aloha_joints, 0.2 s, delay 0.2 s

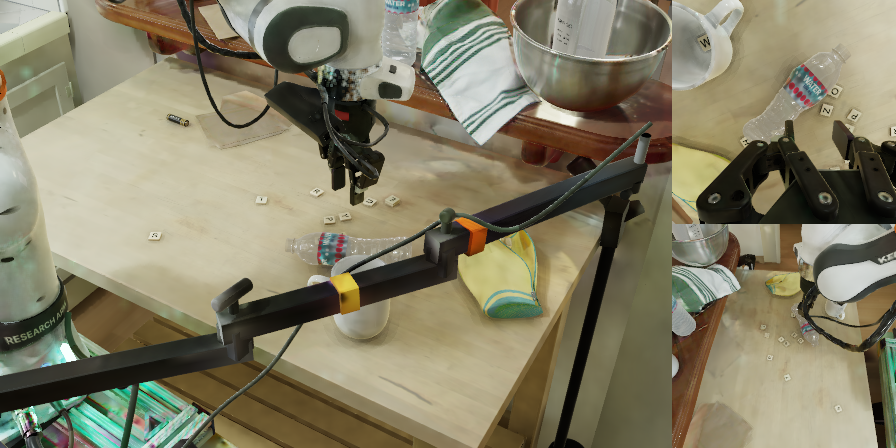R joints -25 -2 -1 -139 0 137 -9, 428 -215 130, 0 0 -100, 32 95 0, 44. Camera -375 -796 811, 64 48 -60, 60 -80 0
[-0.442, -0.040, -0.025, -2.430, -0.002, 2.400, -0.153, 0.50]

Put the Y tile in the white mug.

[-0.387, 0.089, 0.024, -2.342, 0.006, 2.440, 0.097, 0.50]
